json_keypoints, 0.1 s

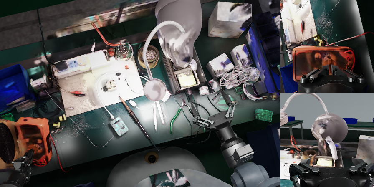R 309 -209 162, 96 13 -23, 14 -99 2, 103. L 269 400 84, 59 -15 -79, -76 21 -61, 8. Camera 183 39 1108, 19 -5 -98, -24 -97 0
{"right": {"points": [193.1, -225.2, 189.0, 300.1, -148.1, 160.7, 317.6, -270.1, 162.7]}, "left": {"points": [198.1, 417.6, 179.4, 258.5, 402.6, 75.9, 279.9, 396.8, 93.0]}}

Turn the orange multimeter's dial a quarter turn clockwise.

{"right": {"points": [192.8, -225.2, 185.9, 299.8, -151.8, 156.9, 315.9, -265.1, 155.6]}, "left": {"points": [198.1, 417.7, 179.4, 253.5, 404.2, 71.8, 285.2, 395.6, 97.2]}}
